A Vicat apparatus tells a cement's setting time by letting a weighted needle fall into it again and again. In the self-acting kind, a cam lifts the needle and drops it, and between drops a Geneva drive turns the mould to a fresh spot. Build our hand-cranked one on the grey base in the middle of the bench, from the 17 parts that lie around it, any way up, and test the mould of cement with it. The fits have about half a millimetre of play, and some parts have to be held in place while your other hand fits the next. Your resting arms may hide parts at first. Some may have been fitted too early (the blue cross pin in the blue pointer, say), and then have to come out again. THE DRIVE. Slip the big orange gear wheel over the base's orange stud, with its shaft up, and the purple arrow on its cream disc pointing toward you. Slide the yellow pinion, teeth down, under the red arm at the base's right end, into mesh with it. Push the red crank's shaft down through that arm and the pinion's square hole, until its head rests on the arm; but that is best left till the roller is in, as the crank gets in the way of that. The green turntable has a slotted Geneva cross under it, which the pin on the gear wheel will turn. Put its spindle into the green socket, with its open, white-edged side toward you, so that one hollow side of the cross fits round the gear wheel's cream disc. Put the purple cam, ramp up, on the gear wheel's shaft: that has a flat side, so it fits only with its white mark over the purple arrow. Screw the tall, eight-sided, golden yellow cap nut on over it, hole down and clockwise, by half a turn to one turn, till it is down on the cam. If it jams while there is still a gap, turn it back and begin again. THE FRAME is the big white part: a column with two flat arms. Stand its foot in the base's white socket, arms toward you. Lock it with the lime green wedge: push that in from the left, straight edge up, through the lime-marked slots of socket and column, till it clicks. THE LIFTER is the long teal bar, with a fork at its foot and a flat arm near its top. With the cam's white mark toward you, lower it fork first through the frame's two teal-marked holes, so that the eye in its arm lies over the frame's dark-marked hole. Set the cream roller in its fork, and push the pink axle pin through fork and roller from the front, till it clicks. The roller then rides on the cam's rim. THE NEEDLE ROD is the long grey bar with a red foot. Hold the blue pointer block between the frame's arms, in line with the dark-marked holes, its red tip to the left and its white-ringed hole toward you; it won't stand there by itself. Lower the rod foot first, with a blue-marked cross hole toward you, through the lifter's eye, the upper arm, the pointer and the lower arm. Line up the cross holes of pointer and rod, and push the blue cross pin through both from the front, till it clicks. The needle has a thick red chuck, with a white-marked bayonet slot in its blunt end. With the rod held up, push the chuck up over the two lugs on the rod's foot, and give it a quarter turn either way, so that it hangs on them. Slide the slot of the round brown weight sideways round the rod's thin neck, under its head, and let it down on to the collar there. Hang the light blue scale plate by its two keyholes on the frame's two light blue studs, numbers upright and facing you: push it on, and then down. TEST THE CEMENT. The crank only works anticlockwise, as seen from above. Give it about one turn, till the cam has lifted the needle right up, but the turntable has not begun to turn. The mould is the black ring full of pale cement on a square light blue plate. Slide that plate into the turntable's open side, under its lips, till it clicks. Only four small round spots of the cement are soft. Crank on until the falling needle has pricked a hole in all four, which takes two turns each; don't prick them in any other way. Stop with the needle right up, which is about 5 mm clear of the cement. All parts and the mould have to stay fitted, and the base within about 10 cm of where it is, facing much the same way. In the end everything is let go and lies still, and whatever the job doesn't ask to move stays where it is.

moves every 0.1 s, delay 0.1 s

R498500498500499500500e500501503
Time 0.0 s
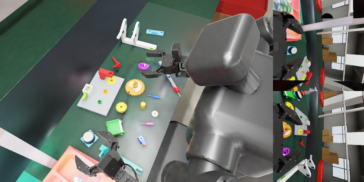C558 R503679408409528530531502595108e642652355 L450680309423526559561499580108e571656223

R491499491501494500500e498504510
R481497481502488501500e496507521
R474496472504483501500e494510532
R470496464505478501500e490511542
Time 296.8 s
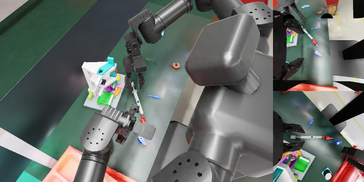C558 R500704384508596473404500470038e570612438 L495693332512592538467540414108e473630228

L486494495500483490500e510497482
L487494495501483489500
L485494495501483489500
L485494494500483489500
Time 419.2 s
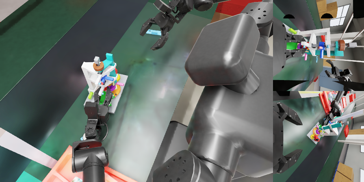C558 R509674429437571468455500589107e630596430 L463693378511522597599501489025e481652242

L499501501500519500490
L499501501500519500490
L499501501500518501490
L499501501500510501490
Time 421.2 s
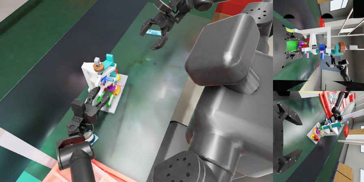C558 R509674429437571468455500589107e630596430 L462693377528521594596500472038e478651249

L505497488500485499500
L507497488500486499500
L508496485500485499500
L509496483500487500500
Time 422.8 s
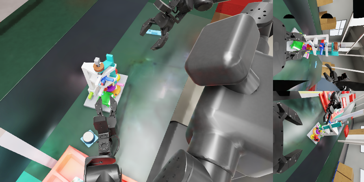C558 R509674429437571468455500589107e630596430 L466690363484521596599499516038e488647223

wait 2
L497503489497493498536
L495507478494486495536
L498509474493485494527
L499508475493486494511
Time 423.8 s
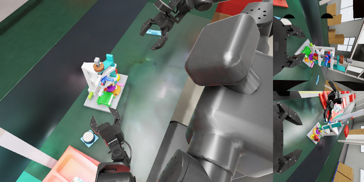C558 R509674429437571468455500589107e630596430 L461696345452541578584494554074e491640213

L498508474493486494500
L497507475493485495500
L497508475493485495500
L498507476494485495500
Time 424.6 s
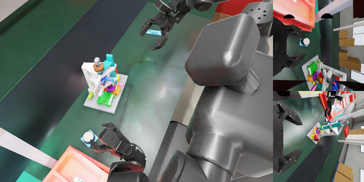C558 R509674429437571468455500589107e630596430 L458703324434561545554497584074e494640210

L495506487496492497500
L496506489497492497500
L495505497499496499500
L495506502
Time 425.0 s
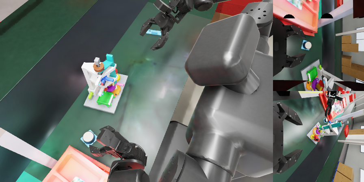C558 R509674429437571468455500589107e630596430 L456705319432565535545499589074e494641211

L494506502
L493505502500499500500
L493505502
L494505502
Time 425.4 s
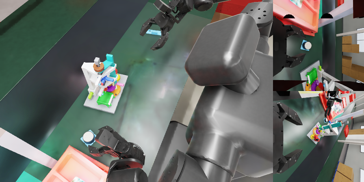C558 R509674429437571468455500589107e630596430 L454707320432565535544499590074e494643212

L495504502499499500500
L497502502
L498500502
hold
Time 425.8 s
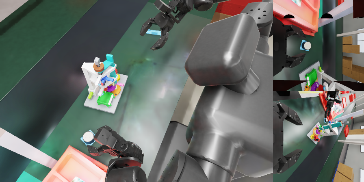C558 R509674429437571468455500589107e630596430 L453708321432565533544499590074e494644214

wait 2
L492506503500501500500
L487511505500502499500
L489508503
L491506503
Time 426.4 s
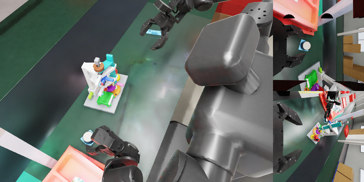C558 R509674429437571468455500589107e630596430 L449711322433566534545499589074e493645215

L492507505
L492507504
L494505503
L496504503
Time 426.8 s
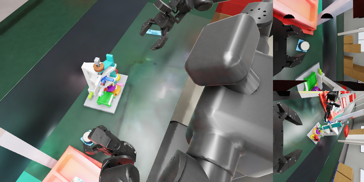C558 R509674429437571468455500589107e630596430 L446714323433566534545499589074e493646216

L496504503
L495504503
L495505503
L496503502
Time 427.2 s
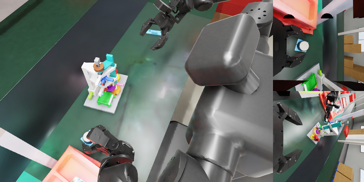C558 R509674429437571468455500589107e630596430 L445715324433566534545499589074e493647217

L498501501
hold
hold
hold
L500501500500500500460
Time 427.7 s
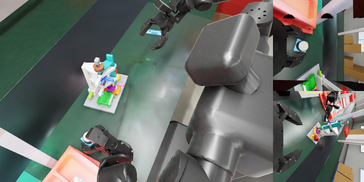C558 R509674429437571468455500589107e630596430 L444716324433566534545499589074e493647218

L500500500500500500460
L500500500500500500460
L500500500500500500460
L500500500500500500460
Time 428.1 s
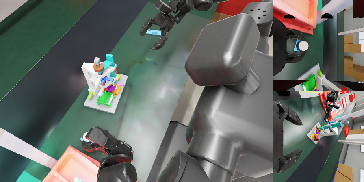C558 R509674429437571468455500589107e630596430 L444716324433566534545499589055e493647218

L500500500500500500460
L500490500
L500480500
L499473501
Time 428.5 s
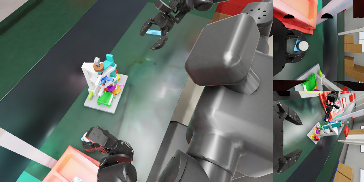C558 R509674429437571468455500589107e630596430 L444713324433566534545499589055e492646217

L499473501
L499483501
L499493501
hold
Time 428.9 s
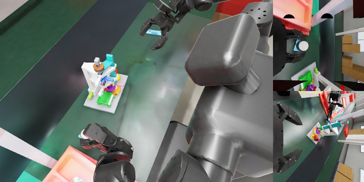C558 R509674429437571468455500589107e630596430 L444706325433566534545499589055e491643216

hold
L510494510500508500490
L519488521500516500490
L522484526500518501490
L522484525500518501490
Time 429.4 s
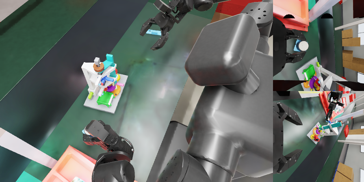C558 R509674429437571468455500589107e630596430 L450703332440566546560499580055e489641215

L523484525501518500490
L521484525501517500490
L522486526500518501490
L522488526500518501490
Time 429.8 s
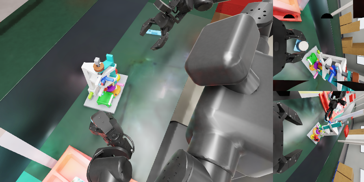C558 R509674429437571468455500589107e630596430 L459698341453566558577499564055e486638216

L522492526500518500490
L522496526500518500490
L521502526500517501490e496512515
L521506526500517501490e497515518
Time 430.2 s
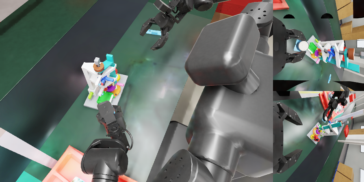C558 R509674429437571468455500589107e630596430 L469696352470566569591499540055e483639221

L522508526500517500490
L521509526500517500490
L512506515500510500490
L510506513500508500490
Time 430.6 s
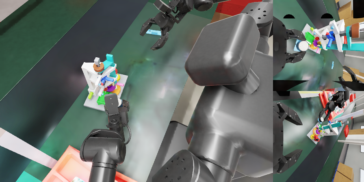C558 R509674429437571468455500589107e630596430 L478699362487566574598499517055e481644229

L512507516500511500490
L512506515500510500490
L503508511500507500490
L500509510500505500490
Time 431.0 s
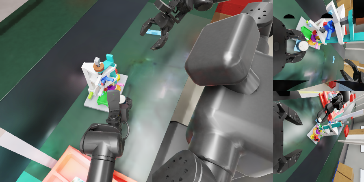C558 R509674429437571468455500589107e630596430 L482701368498566575600499504055e479646234

L498508508500503500490
L497506505
L494505503
L493505502
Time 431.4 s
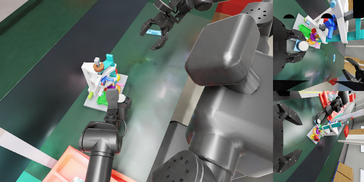C558 R509674429437571468455500589107e630596430 L481704370501566575600499500055e478647237

L494504502
L495505502
L495504503
L497502502
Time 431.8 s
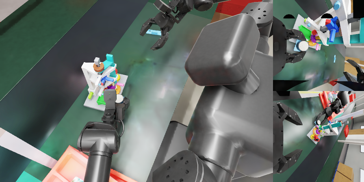C558 R509674429437571468455500589107e630596430 L479706371501566575600499500055e478647238

hold
hold
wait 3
L497501501
L494502503
